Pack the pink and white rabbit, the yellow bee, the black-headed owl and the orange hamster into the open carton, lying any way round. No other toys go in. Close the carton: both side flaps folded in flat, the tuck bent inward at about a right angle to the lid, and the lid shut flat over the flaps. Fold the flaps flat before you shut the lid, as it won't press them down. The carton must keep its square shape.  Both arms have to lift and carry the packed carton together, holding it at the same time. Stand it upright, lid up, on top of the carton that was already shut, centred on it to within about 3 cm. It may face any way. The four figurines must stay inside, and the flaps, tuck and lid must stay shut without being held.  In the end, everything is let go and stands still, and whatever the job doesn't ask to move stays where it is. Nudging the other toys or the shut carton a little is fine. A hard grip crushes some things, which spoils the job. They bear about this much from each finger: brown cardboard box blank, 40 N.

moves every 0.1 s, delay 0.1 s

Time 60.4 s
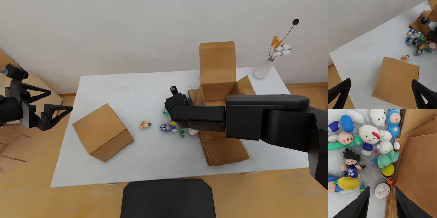C560 R525649328532592522590463524039e571574295 L424591312543565563582500443099e367536217

R507505504499501497500e494496504
Re498495504
R500496505
R499494506
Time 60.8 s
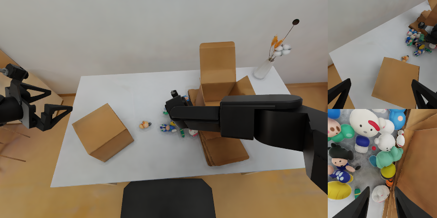C560 R528654327536592516588460526039e569574295 L424591312543565563582500443099e367536217

R499494506
R499494506
R499494506
R498496504
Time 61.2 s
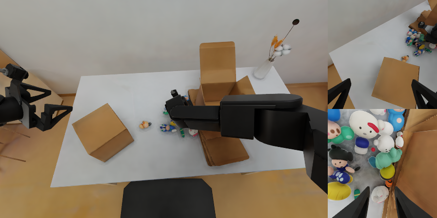C560 R528654328536592517588460526039e569574296 L424591312543565563582500443099e367536217

R498498501
hold
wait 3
R507506500
R514513500
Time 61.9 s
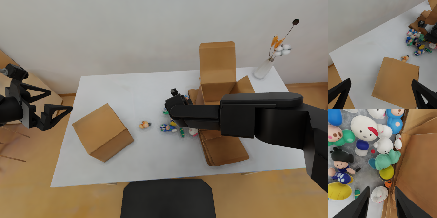C560 R527653329536591519588460526039e569573296 L424591312543565563582500443099e367536217

R517521499
R521526497498503498500
R518527494497504498500
R514524493497503499500
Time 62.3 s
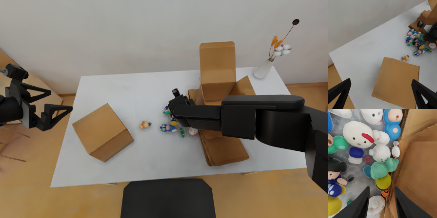C560 R531657331535591522587459527039e570575295 L424591312543565563582500443099e367536217

R511519495498503499500
R510518495498503499500
R508516493497503500500
R504514491497502500500
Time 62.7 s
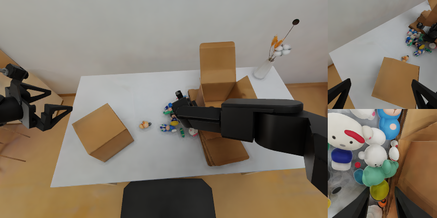C560 R535662333537591521587459526039e570576293 L424591312543565563582500443099e367536217

R502510491498502500495
R502509491498502500495
R501509491498502500493
R503509491498502500493
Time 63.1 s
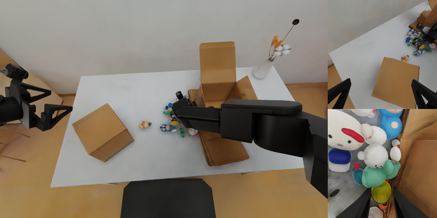C560 R535663333536591521587459526033e570577293 L424591312543565563582500443099e367536217

R503509491498502500493
R504508493498501499493
R504507493498501499495
R505507493498501499495
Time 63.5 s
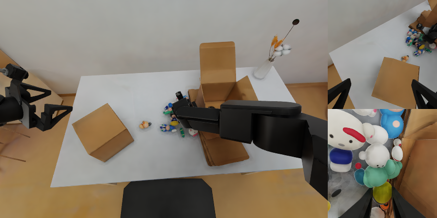C560 R534663332536591520588460525029e569577293 L424591312543565563582500443099e367536217

R504507493498501499507
R504503492
R505500492
R502495493
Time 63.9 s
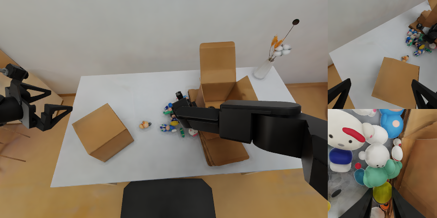C560 R534663332536591520588459525029e570577293 L424591312543565563582500443099e367536217

R501490496
R500487499
R498484503
R494475503502497501500
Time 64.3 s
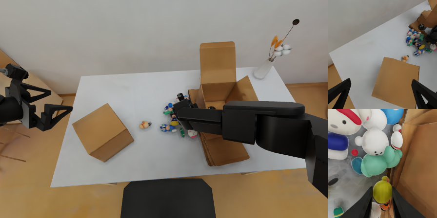C560 R535662328537592515588460524029e571577293 L424591312543565563582500443099e367536217

R490464506503497501500
R486458508504497501500e503471521
R485459508504497501500e498469523
R489472506502496501500
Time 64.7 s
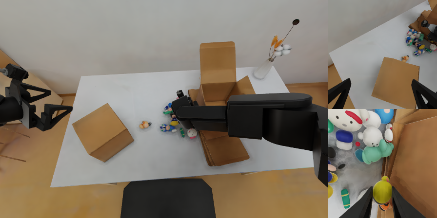C560 R534652327538591516588459524029e573572296 L424591312543565563582500443099e367536217

R492485505502497502500
R498494503
R499495503
R499495502
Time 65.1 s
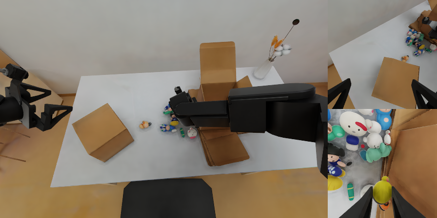C560 R531648327537591518588460525029e572569299 L424591312543565563582500443099e367536217

R499495502
R499495503
R500495504
R501496504
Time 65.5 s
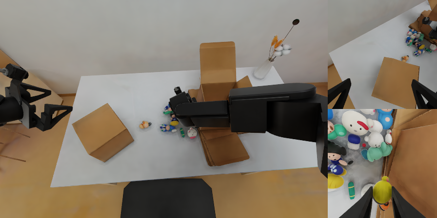C560 R531648327536592518588460525029e573568299 L424591312543565563582500443099e367536217

R500497503
hold
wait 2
R482490504509504503505
R464480507519509505500
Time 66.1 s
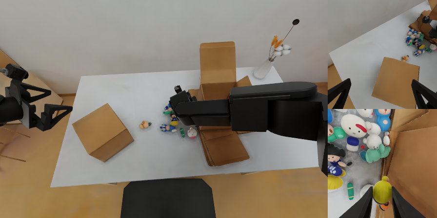C560 R532647328537591519589460522029e572568299 L424591312543565563582500443099e367536217

R455473506520505513500
R457472500516501520500
R483469498511501526500
R500472495507499529500
